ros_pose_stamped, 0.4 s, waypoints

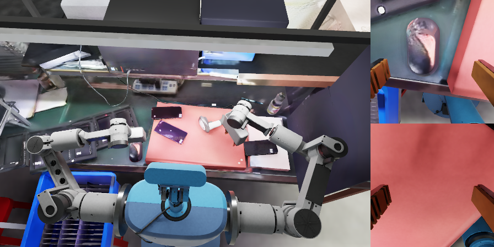R 394 -233 126, 0 0 -100, -87 -50 0, 68. L 337 247 144, 18 3 -98, 16 -99 0, 68. Camera -95 -32 1151, 48 3 -88, 6 -100 0
right_pose: {position: {x: 0.3942, y: -0.2326, z: 0.1264}, orientation: {x: 0.866, y: -0.500, z: -0.002, w: 0.001}}
right_gripper: {position: 0.0680}
left_pose: {position: {x: 0.3374, y: 0.2472, z: 0.1441}, orientation: {x: -0.992, y: -0.082, z: -0.091, w: 0.005}}
left_gripper: {position: 0.0680}

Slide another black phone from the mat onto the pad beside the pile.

left_pose: {position: {x: 0.4441, y: 0.1391, z: 0.1332}, orientation: {x: -0.994, y: 0.063, z: -0.085, w: -0.023}}
